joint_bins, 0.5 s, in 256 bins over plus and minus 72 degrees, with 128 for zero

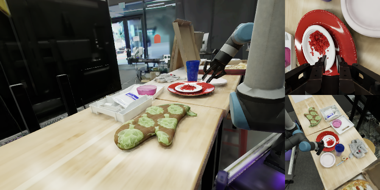R joints -233 -96 126 -112 -56 -13, 439 -132 68, 39 42 -82, -56 -60 -57, 22. Camera -61 573 280, 83 -46 -33, -52 -85 -10

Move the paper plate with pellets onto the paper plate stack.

131 132 131 119 128 132 66
